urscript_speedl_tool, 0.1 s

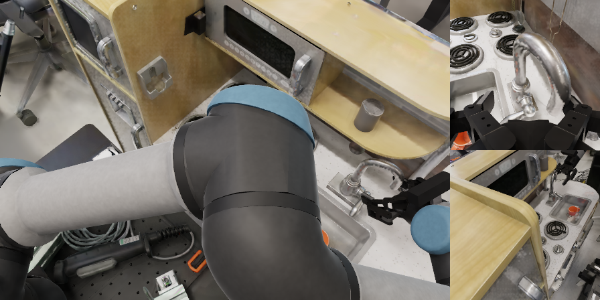R 353 796 356, -37 62 69, 88 0 47, 85. Camera 921, 0 87 50, 100 0 0

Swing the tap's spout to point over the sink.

speedl(in_tool([-0.011, -0.141, -0.009, -0.53, -0.12, 0.51]), a=5)
rq_move(1)
